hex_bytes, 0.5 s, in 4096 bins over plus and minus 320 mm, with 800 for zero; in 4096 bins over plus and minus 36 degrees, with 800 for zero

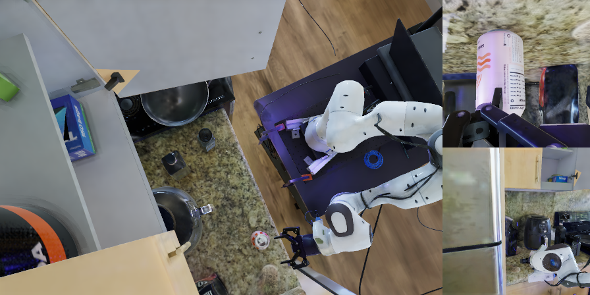R 214 1440 -126, -83 52 -20, 23 -1 -97, 88. Camera 1469, 0 98 18, 100 0 0

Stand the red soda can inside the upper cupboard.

7A07688B08987F985F00F
